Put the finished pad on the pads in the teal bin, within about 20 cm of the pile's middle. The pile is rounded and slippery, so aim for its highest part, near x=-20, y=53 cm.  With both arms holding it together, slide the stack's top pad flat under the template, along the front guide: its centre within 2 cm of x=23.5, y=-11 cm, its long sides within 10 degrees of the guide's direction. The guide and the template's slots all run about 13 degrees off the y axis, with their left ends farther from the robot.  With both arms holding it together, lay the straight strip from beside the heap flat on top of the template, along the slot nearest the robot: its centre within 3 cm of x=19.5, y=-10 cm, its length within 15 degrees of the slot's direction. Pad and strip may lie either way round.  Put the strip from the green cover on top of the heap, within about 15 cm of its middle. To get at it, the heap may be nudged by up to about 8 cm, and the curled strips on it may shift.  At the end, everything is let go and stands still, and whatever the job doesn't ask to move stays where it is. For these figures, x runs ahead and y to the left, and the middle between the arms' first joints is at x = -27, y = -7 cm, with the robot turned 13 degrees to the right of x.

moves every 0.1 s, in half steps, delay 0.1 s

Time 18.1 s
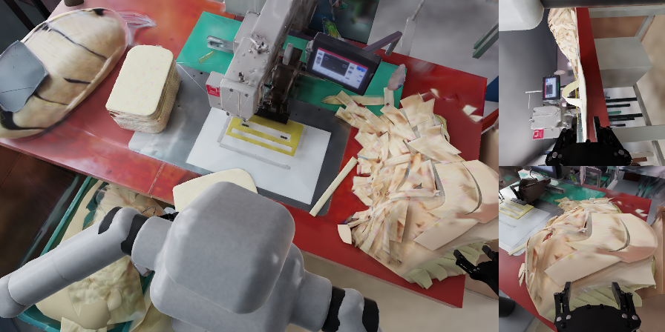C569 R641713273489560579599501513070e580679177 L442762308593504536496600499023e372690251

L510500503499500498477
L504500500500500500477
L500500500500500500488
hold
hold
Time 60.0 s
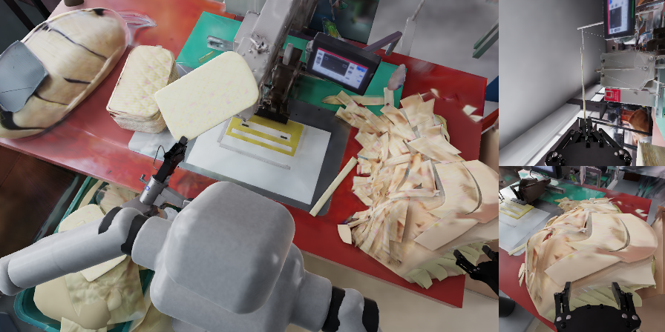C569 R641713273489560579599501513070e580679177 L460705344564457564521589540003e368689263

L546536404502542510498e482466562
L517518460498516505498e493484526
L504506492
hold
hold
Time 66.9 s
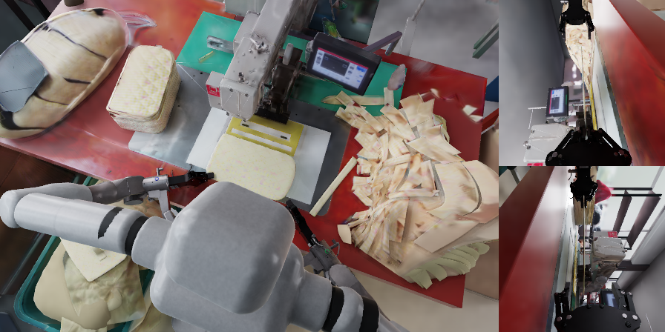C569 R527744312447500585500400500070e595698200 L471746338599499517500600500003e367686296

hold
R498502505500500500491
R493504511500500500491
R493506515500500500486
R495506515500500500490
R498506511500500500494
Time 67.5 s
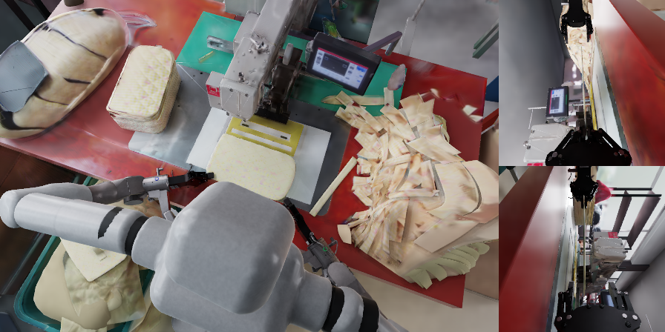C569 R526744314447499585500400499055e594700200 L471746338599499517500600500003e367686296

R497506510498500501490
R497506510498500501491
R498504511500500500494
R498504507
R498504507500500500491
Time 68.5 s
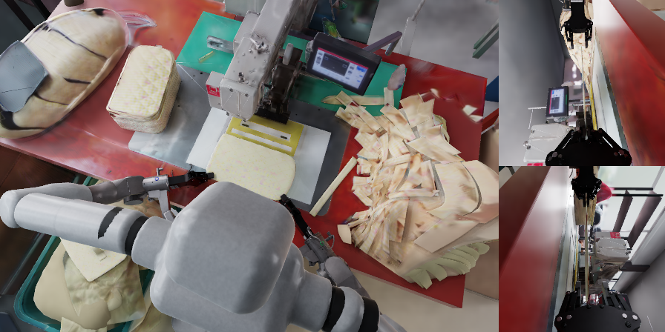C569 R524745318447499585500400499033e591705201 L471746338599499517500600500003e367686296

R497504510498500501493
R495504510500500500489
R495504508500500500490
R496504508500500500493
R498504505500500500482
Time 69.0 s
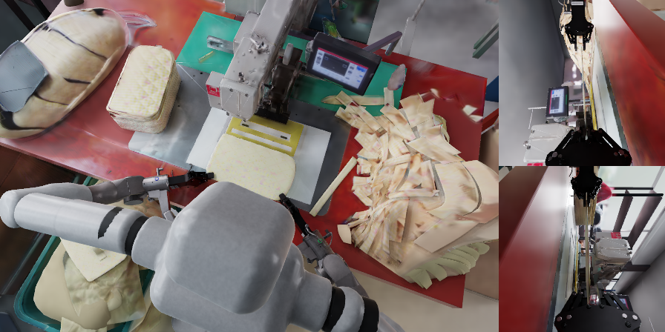C569 R523746320447499585500400499017e590706202 L471746338599499517500600500003e367686296

R499504503498500501483
R500504500498500501493
hold
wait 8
R503506503489500500498 L501506502492500507498
R504514505480500499498 L504512505484500514498
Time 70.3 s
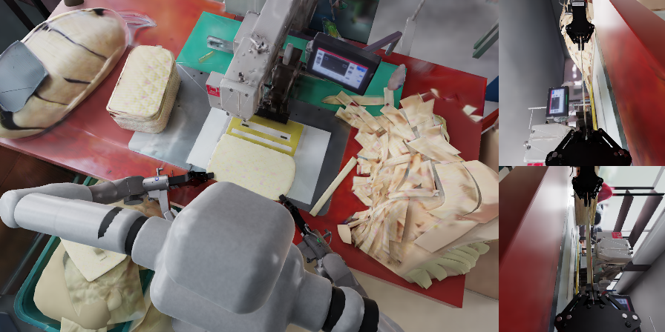C569 R523747321447503585501400504002e590706202 L471747338598502518499600498003e367685297

R506512504478498499498 L504514505482502515498
R505514502477498500498 L503516503482502515498
R506514504477498500498 L504516505483502517498
R507512506478498499498 L504516505485502516498
R508508510483498494514 L503512508492502518514
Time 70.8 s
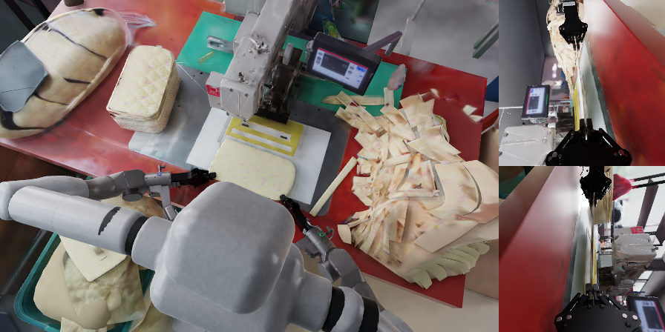C569 R524752321446521581502404526003e594704204 L472752339597518515484597481003e366679300

R506506511487496488500 L503512508499504520500
R506504511488496485500 L503506508503504518500
R506504511488498485493 L503504509500504517493
R506504511489498487492 L503504508501504519492
R504504511489496487495 L503504509503504518500
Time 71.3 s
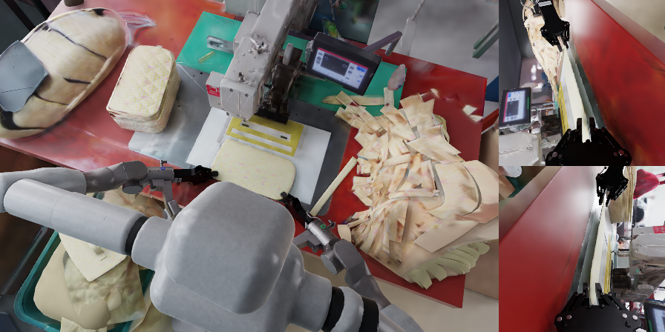C569 R525755323447538576490409539006e596703206 L472755341592536512466592481008e366674302

R507500519492498490500 L506504515501504515500
R509496524495498493500 L508502523500502511500
R510498526495498493500 L510500526501502508500
R510498528495500493500 L510500526500502506500
R509498531496500495494 L510500526501500508500
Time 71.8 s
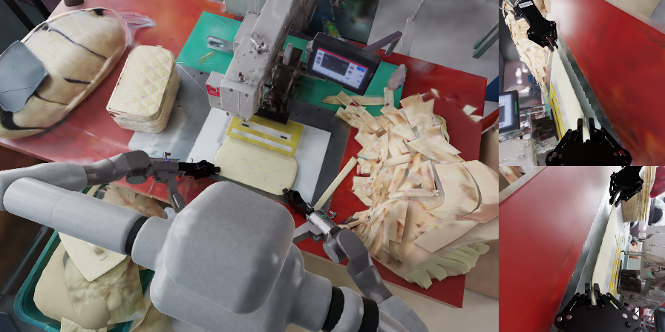C569 R528756328449548572482413546006e596706211 L474756346588546510456588481010e367675303

R509500529496500495514 L510500526501500508500
R510498528 L510500526
R509496529 L510498526
R510500526499500498491 L508498527
R510500526499500498489 L510498526503500501500
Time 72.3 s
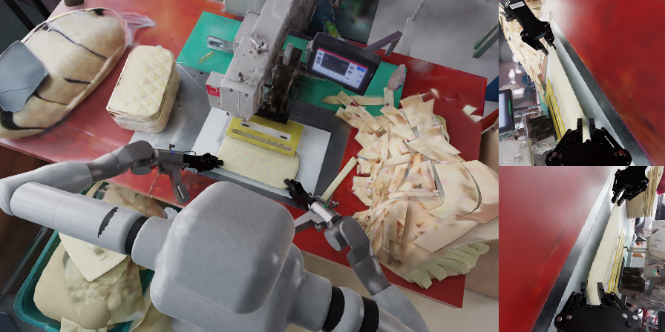C569 R530757335450551570480414548015e595710215 L476757352586549510453586481011e367681302

R510498526499500498493 L510500528
R509496529 L510500526
R509496529 L508500527501500502508
R509496529 L508500527
R508496527 L510500526
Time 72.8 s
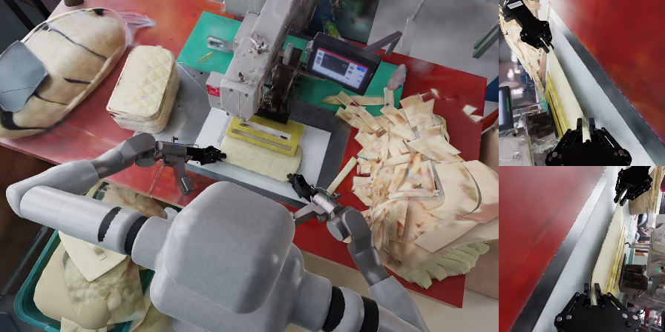C569 R532757341451552570480415549008e594713220 L478757359586551510452586482012e369688302

R510498526499498498500 L510500526
R510498526 L509500524
R508498527 L509500524501500502500
R504498518 L506500517
R506498515 L505500513
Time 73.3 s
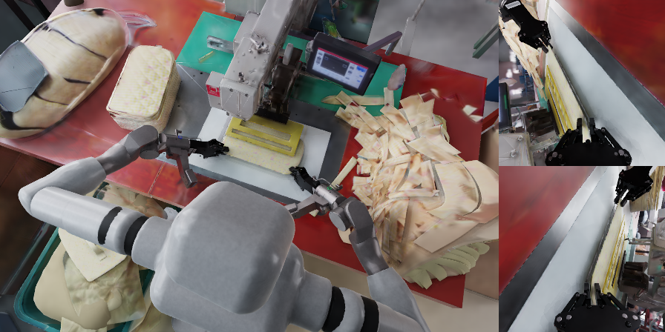C569 R534757347451552569479415549008e594715225 L480757365585551510451585483012e372693304

R506500515 L505500513
R506500517 L506500515
R504498511 L503500509
R503500509 L505502509
R504502511499500498500 L505504509
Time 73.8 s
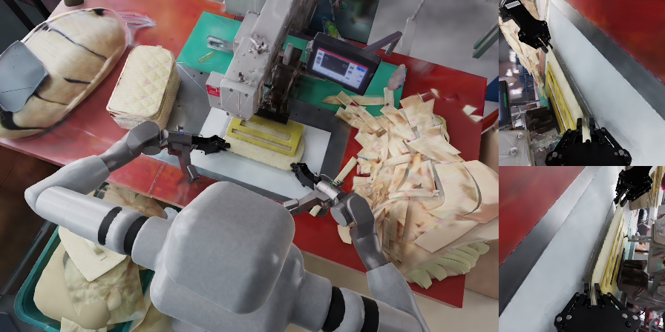C569 R535757349450552569479415549008e593716228 L482757368585551510451585482012e374696305

R504500511 L504502511
R502500510 L503502509
R502500510 L503502508501500502500
R503500509 L503502508
R503500508 L504502505
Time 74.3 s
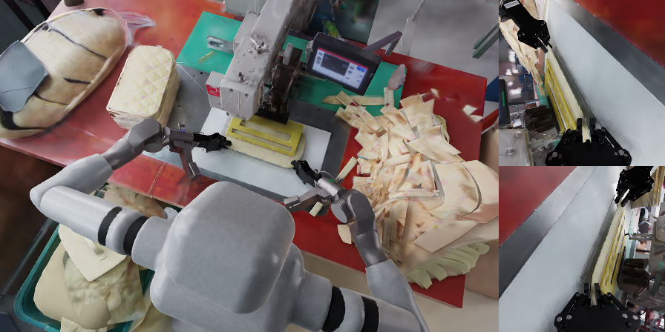C569 R536757352451553569478416549008e593717229 L482757370585552510450585483012e375698306

R503500508 L502502506
R501500508501500497500 L502502506
R503500508 L502502506
R502500506 L502502506501502502500
R502500506 L502502506
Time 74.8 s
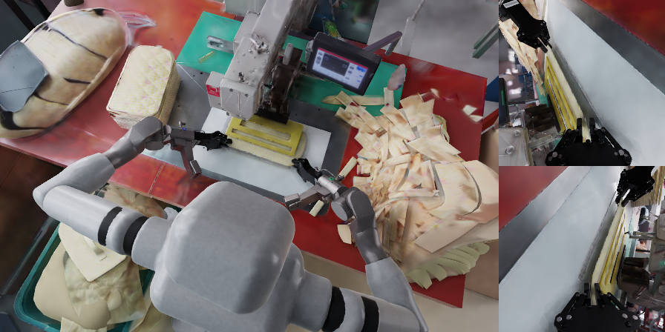C569 R537757354451553569478416549008e593718231 L483757372585552510450585483012e376699307

R503500508 L501502504
R503502508 L503504503
R503502508 L503504503
R503500508 L503502503
R502500506 L501502504
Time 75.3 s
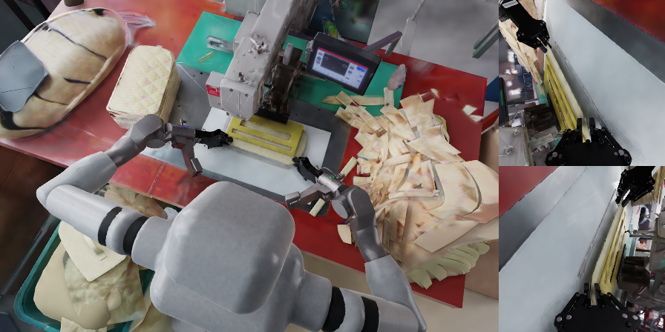C569 R537758355451553569478416549008e592718232 L484757373585552510450585483012e377700308

R501500504
hold
hold
L501502497
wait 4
R501500504
R503500508 L501500502
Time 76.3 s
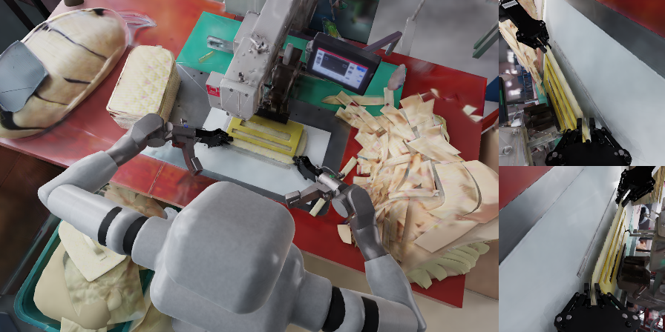C569 R538758356451553569477416549008e592718233 L484758374585553510449585483012e378701308

R502500506
hold
R499496503500500500506 L503498501502500499514
R499494503500500500506 L504494500502500499506
R503494497500500500505 L492494501
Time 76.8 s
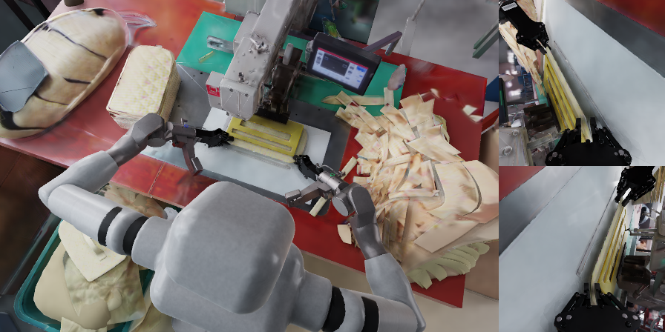C569 R538758356452554569477416549009e592718233 L484757374585552510449585484018e378700308

R509492490 L478496499
R514492486 L472496500
R513500482 L472496500
R508500486 L481496501
R506500487 L484496502
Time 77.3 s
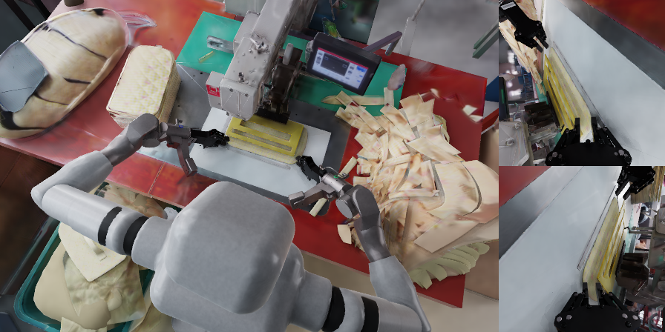C569 R541756354452553569477416549014e594716231 L479757373585553510449585484018e375697307

R508498488 L484494502
R510498488 L482494503
R505500492 L488494502
R500494489500500500496 L493488498500498500507
R496484489 L496478495502498499507
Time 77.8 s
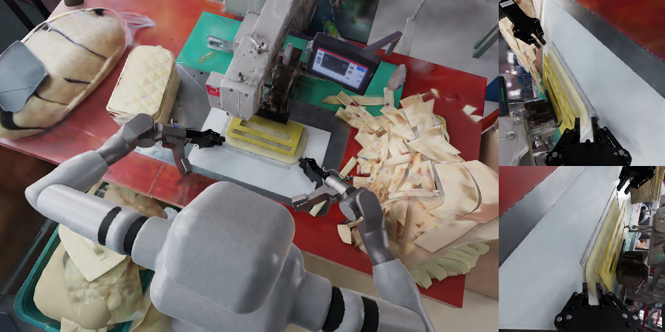C569 R542755352451553569477416549013e596714229 L476756372584553510449585483020e373694306

R498480488500500500495 L495474493502500499512
R497480486 L495474493500500500508
R499482485500500500491 L494474496502500499512
R499482485498500501493 L493474494502500499509
R501490491 L497484497500498500506
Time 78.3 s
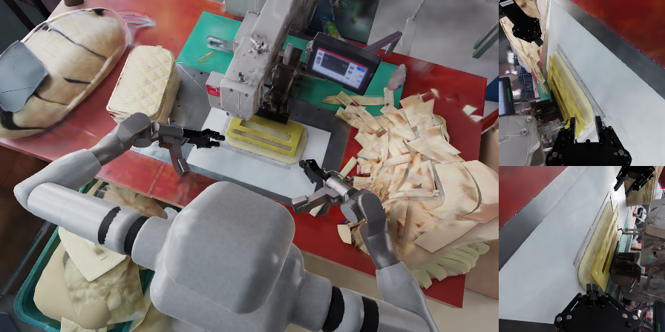C569 R541750349451553569477416549000e597712227 L475751370584553510449585484038e371689306

R500496496 L500492500
L501496502
L500496504
L500496504
L500496504
L501496504
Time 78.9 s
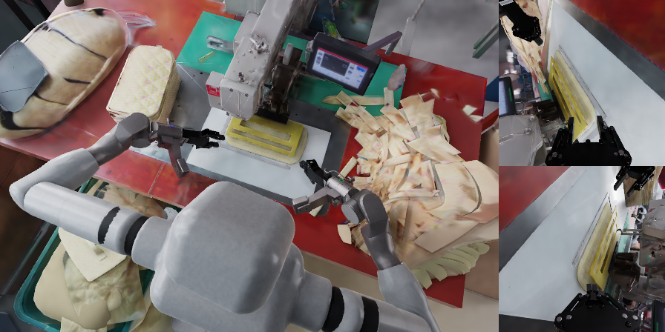C569 R542749349451553569477416549000e597712226 L474750370584553510449584483039e370687305

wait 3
R491498499501500504500e497502497
R471490496502502516500e490508491
R443478491502506535500e480516482
R427464487504512552500e472522472
R425454483504518563500e463524463
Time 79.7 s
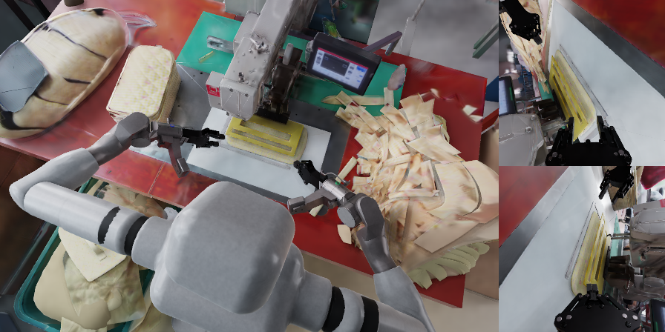C569 R532744348444539573500412547000e593714222 L475750370584553511449584483039e370687305

R438448482501524572500e455526453
R464446483499534579500e448524445
R496456484496544581500e440520437
R527476479489552581500e436512430
R557500475484558576500e432504427
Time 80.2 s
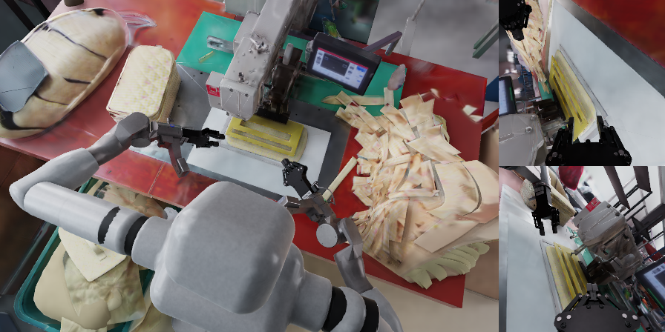C569 R528731345460503592571438533000e581719209 L475750370584553511449584483039e370687305

R578530463479562570500e432496427
R589556448474566563500e433488429
R586578432469564554500e436480432
R576588418468558546500e441476439
R564586414469552537500e448474447
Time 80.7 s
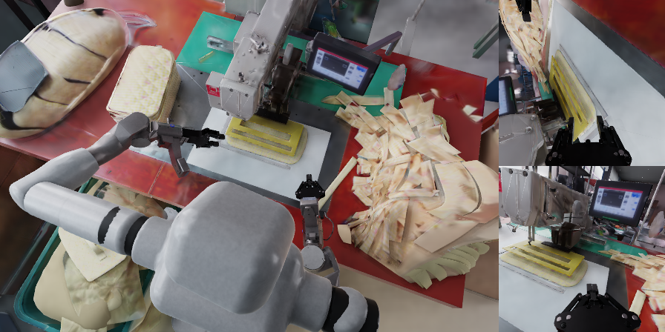C569 R550744331513517598599489489000e566717193 L475750370584553511449585483039e370687305

R549576418472542528500e459474458
R531556433477532519500e469480469
R516534458487518511500e480486482
R505512483495506504500e491494493
R502502495
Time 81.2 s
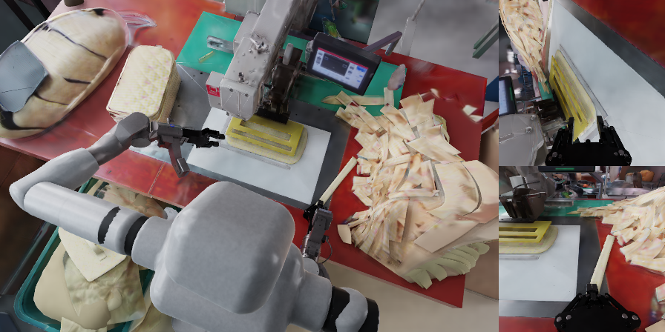C569 R558757318531536588594500467000e559712186 L475750370584553511449585483039e370687305

hold
hold
hold
R500508500
R499518498
R499520498
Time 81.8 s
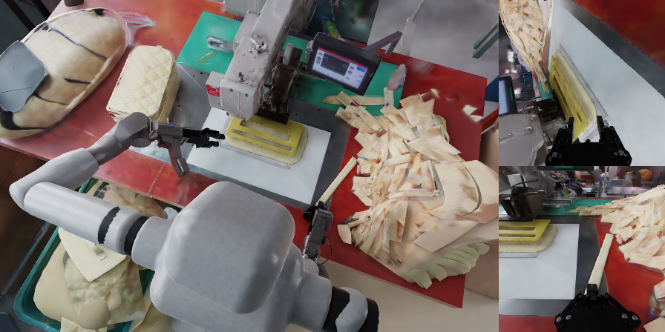C569 R558759317532536588594499466000e558712185 L475750370584553511449585483039e370687305

R498516501
R497514503
R497514503
R494514489
R490514478498496501500
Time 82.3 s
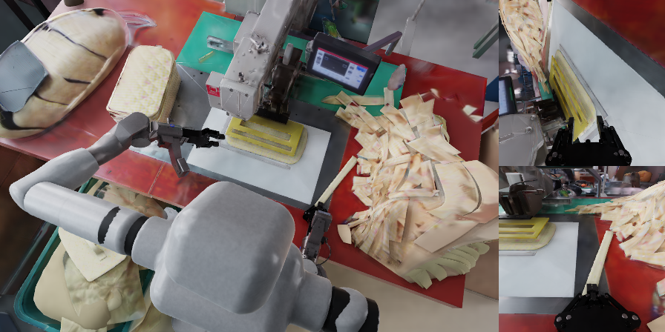C569 R558760318532534588594500466000e558712185 L475750370584553511449585483039e370687305

R487514471
R486514469496496501500
R488514468496496501500
R488514468496496501500
R488514468496496501500
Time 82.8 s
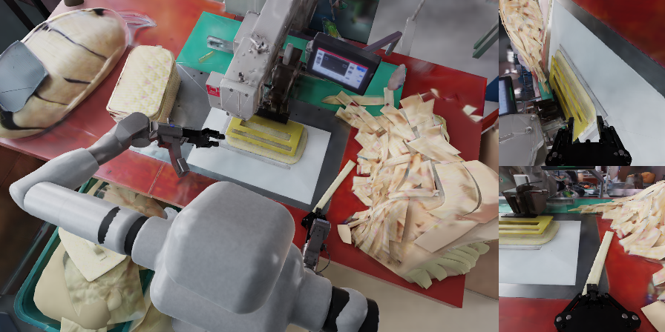C569 R556760312529534589595500469000e560708182 L475750370584553511449585483039e370687305

R487514466496496500500
R489514466496496500500
R487514466494496502500
R488514468494496502500
R490514467496496500500
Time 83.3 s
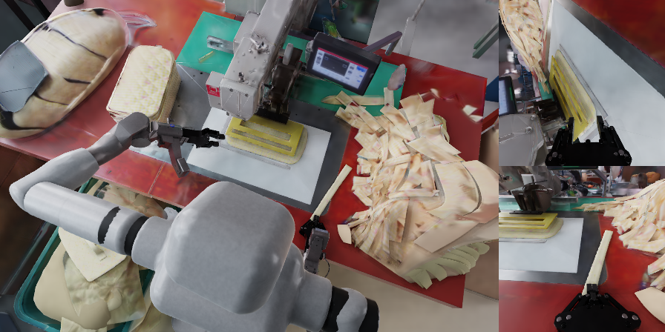C569 R553760305526534590596501472000e562702179 L475750370584553511449585483039e370687305

R490514467496496500500
R489514466496496500500
R489512466496496501500
R488512468496496501500
R488512468496494500500
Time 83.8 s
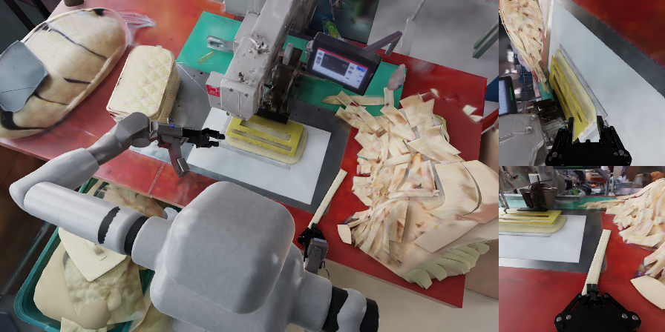C569 R551760300524534591597500475000e565697177 L475750370584553511449585483039e370687305

R490512467496494500500
R492512467496492500500
R492512467496492500500
R492512467496492500500
R492512467496490501500
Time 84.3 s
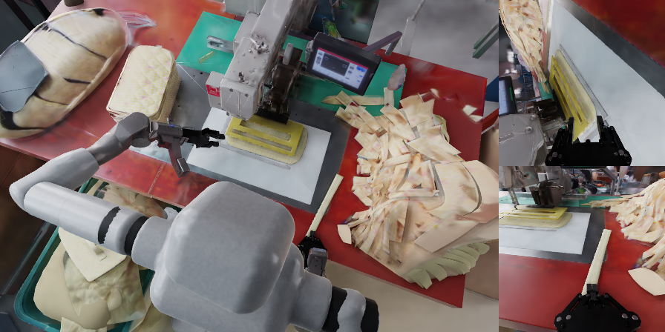C569 R549760293518535592598500481000e569691176 L475750370584553511449585483039e370687305

R494512466498490501500
R498512467497490499500
R500512466496490500500
R503512467496492500500
R507512467496492500500
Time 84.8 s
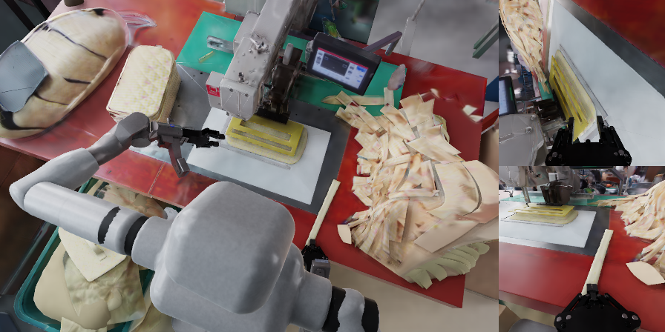C569 R549760286511534593599500488000e576684177 L475750370584553511449585483039e370687305

R512512468496490500500e551476524
R515512471496490500500e561476531
R516512475497490499500
R520512478497492499500
R522512479495492498500
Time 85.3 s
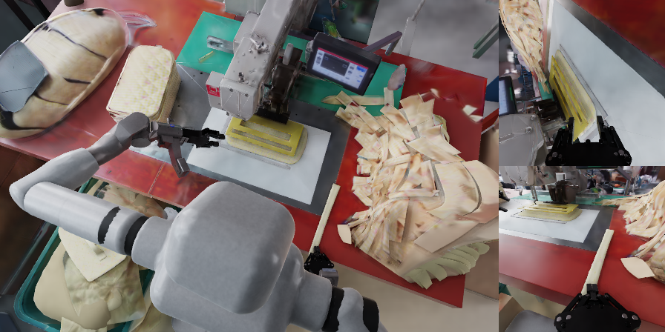C569 R552760281504534594600501496000e587679182 L475750370584553511449585483039e370687305

R517512483495494498500e546486536
R508500488496498500514e544488537
R502490493497498499508
R497490491496508501514
R496492489496518501508e493508494
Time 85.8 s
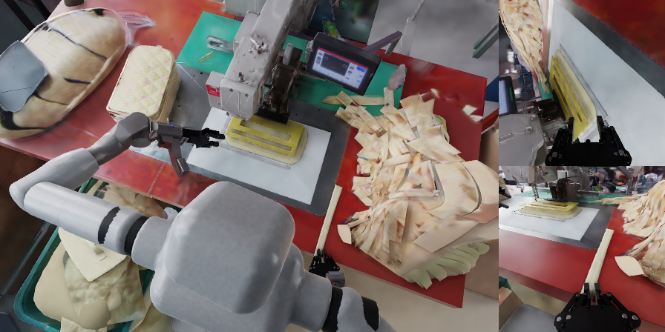C569 R555759279503536593600499497009e594676187 L475750370584553511449585483039e370687305

R496494489496518501506e492514496
R493496494499514503511
R496496495499514503510
R497496492498516501507e486516492
R498496494498514501500e496516500
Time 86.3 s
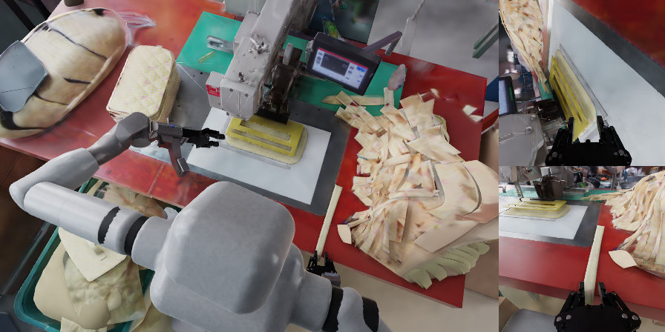C569 R554758276518539590598500481025e589678184 L475750370584553511449585483039e370687305

R495496498499512503511
R497496497498514501510
R495496493498514501507
R496496495498514501500e481514490
R498496494498514501511e481514490
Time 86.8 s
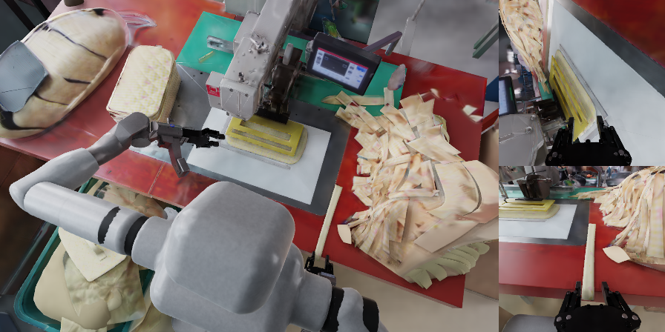C569 R554758274528541587595499469035e584681181 L475750370584553511449585483039e370687305

R496494495501514502510
R497496492499514503506
R496498495498514501500
R497498499500508500500
hold
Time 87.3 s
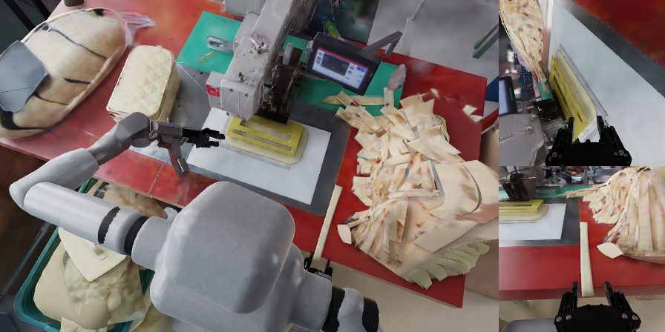C569 R553757273537542583591500459045e579683178 L475750370584553511449585483039e370687305

hold
hold
R499506503500498500500
R496514501500496500500
R492520503500494500500
R493520505500494500500
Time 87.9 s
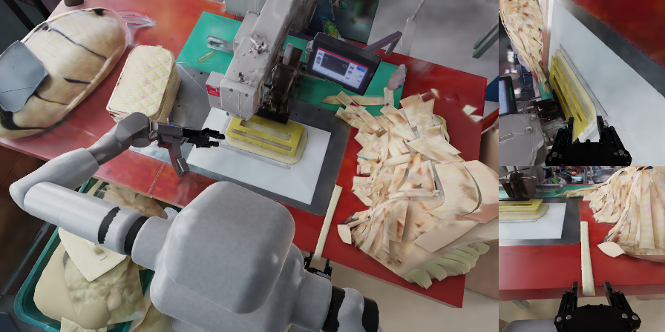C569 R552759273535542584592499461045e578684178 L475750370584553511449585483039e370687305

R498518505500496500491
R502520506500498500491
R501512504500500500469
R499504503500500500473
R498500501500500500483
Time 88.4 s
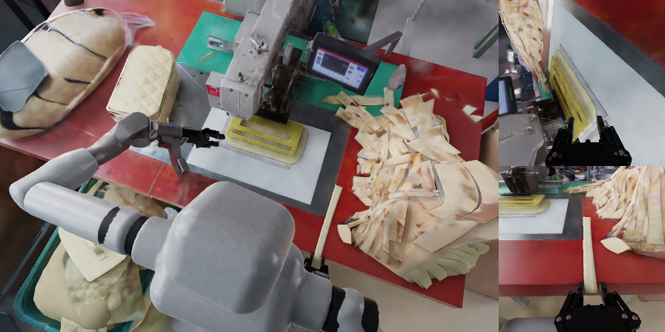C569 R552762274534542584593499463024e578686179 L475750370584553511449585483039e370687305

R498500501500500500490
R498502501500500500490
R500502500500500500490
R500500500
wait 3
R499490498
R499480498
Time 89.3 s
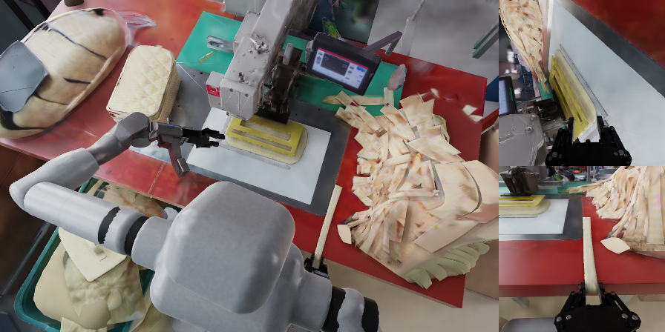C569 R552762274534542584593499463021e578686178 L475750370584553511449585483039e370687305

R500474500
R501472502
R503472501
R503474501
R503474501
